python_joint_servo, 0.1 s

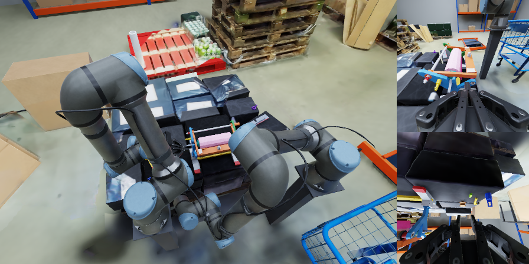R joints 14 -155 -92 -28 28 -86, 205 302 111, 85 19 -49, -22 98 0, 30. L joints -63 -121 -149 -36 40 -226, 332 190 202, 1 -86 -50, -100 0 -1, 0. Camera -264 245 1146, 59 -12 -79, -22 -98 -1
right.servo_j([0.241, -2.703, -1.602, -0.482, 0.496, -1.495])
right.gripper.move(0.030)
left.servo_j([-1.094, -2.112, -2.599, -0.622, 0.698, -3.952])
left.gripper.move(0.000)

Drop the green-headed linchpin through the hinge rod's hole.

right.servo_j([0.227, -2.746, -1.634, -0.236, 0.495, -1.689])
